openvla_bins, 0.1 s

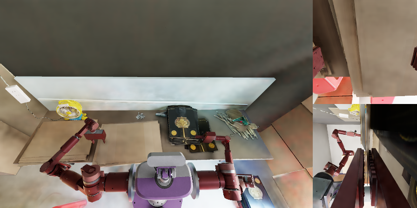R 394 324 1197, -100 -4 6, 2 63 78, 4. L -537 356 1140, -2 75 66, 100 -1 4, 91. Camera 1224, 3 -63 -78

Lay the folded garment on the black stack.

128 128 128 128 128 128 118 128 128 128 128 128 128 255
